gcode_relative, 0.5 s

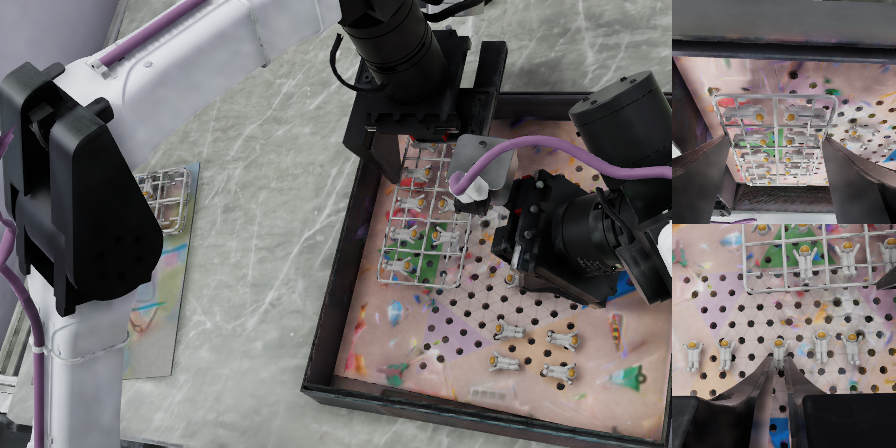R 267 -16 32, 4 84 -55, 100 -7 -4, 10. L 358 74 50, -1 1 -100, -4 -100 -1, 76. Camera 2 -200 718, 36 44 -82, 21 -90 -39

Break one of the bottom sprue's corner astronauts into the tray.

T1 G91 G1 X0.0 Y0.0 Z-0.1 A0.4 B0.0 C0.0 S0.0
T2 G91 G1 X-0.2 Y-0.4 Z0.2 A0.0 B0.0 C0.0 S36.0
